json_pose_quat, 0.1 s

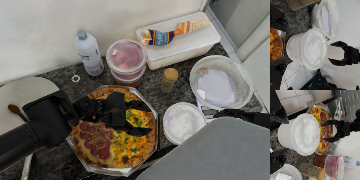R 205 -248 117, 44 76 -48, 87 -50 1, 61. L 302 -49 103, -27 -81 -52, -95 31 0, 62. Camera 151 62 754, 39 -14 -91, -33 -94 0
{"right": {"position": [0.205, -0.248, 0.117], "rotation": [0.251, -0.743, -0.433, -0.445], "gripper": 0.061}, "left": {"position": [0.302, -0.049, 0.103], "rotation": [0.398, 0.510, -0.706, 0.288], "gripper": 0.062}}

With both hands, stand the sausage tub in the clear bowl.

{"right": {"position": [0.211, -0.244, 0.131], "rotation": [0.250, -0.744, -0.440, -0.437]}, "left": {"position": [0.312, -0.043, 0.107], "rotation": [0.392, 0.520, -0.701, 0.290], "gripper": 0.061}}
